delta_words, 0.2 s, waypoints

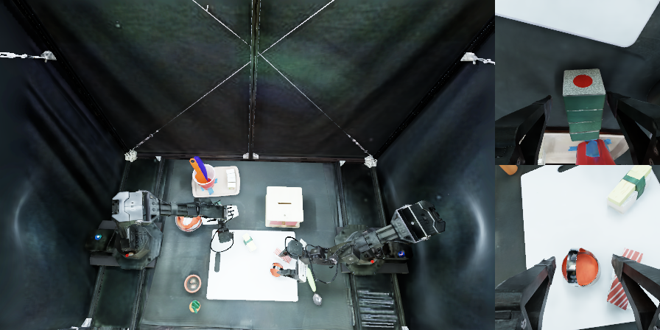R 138 1131 147, -78 62 -3, 18 26 95, 60. L -111 1200 366, -7 97 22, -96 -1 -27, 60. Camera 1221, 1 89 46, 100 -1 0

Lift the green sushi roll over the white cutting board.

R right 0 L right 0 close 4
